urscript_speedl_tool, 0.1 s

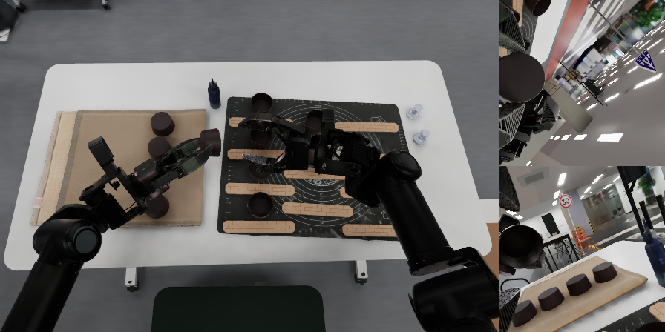R -12 681 337, -95 21 21, 10 90 -42, 84. L -73 676 326, 83 -7 56, 35 -71 -62, 58. Camera 854, 2 93 38, 100 -2 0

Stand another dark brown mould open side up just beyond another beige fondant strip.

speedl(in_tool([-0.029, -0.019, 0.019, 0.24, -0.12, 0.23]), a=5) # right
rq_move(25) # right
speedl(in_tool([-0.010, 0.033, 0.019, -0.16, 0.26, -0.10]), a=5) # left
rq_move(125) # left
